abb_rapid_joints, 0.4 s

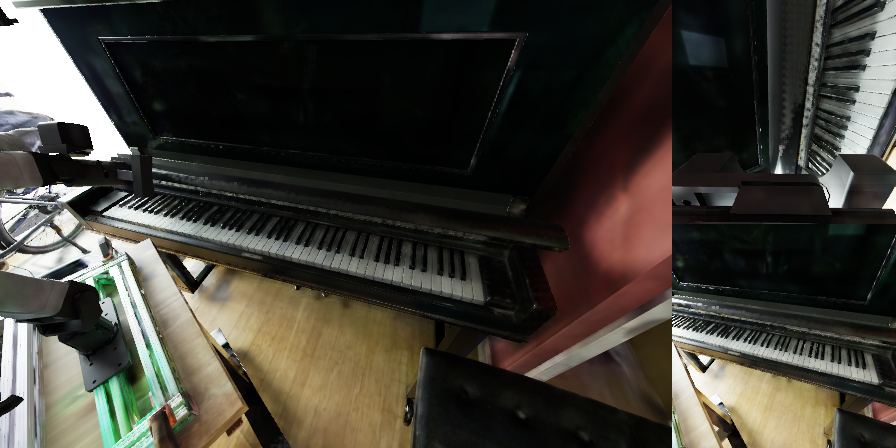R joints 53 70 42 -6 20 101, 245 298 194, 73 41 -54, -45 -30 -84, 42. Camera 229 -495 537, 48 54 -69, 72 -69 -4
MoveAbsJ [53.2,70.5,42.0,-6.3,20.0,101.3], vmax, fine, tool0;
g_MoveTo 42.2;

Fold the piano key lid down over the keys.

MoveAbsJ [53.2,70.3,41.9,-5.9,19.9,101.0], vmax, fine, tool0;
g_MoveTo 41.2;
